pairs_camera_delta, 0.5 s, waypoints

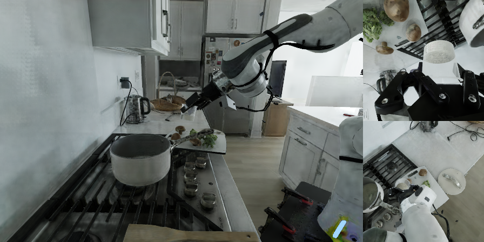R 21 -41 783, -74 56 37, -48 -5 -88, 62. Camera 421, 2 -95 -30

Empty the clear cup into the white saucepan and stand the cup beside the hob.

position x=-101 y=+31 z=-115 rotation rx=-28.1 ry=+3.9 rz=+7.7 grip=-40
